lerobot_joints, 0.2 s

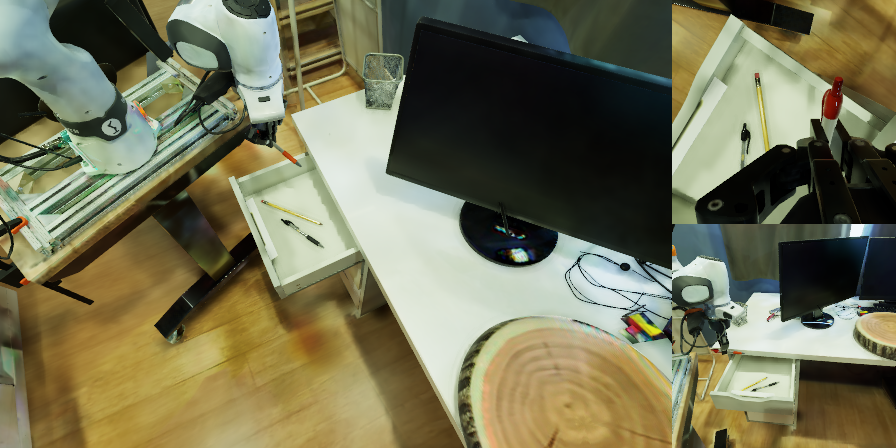R joints 44 11 7 -165 23 172 16, 237 -207 66, 1 9 -100, 98 21 2, 10. Camera -67 -695 733, 33 31 -89, 67 -74 -1
{"j1.pos": 43.8, "j2.pos": 10.7, "j3.pos": 7.1, "j4.pos": -165.0, "j5.pos": 22.8, "j6.pos": 171.8, "j7.pos": 16.5, "grip.pos": 12}

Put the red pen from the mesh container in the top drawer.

{"j1.pos": 41.3, "j2.pos": 22.8, "j3.pos": 6.8, "j4.pos": -159.5, "j5.pos": 21.7, "j6.pos": 179.8, "j7.pos": 11.9, "grip.pos": 0}
